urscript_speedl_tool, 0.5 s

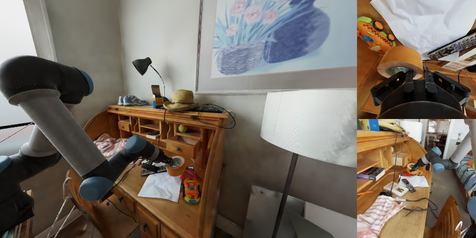R -57 393 556, 46 70 54, -84 15 51, 25. Camera 509, 0 21 98, 100 0 0

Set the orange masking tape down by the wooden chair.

speedl(in_tool([0.031, 0.196, -0.112, -0.05, 0.02, 0.02]), a=5)
rq_move(254)
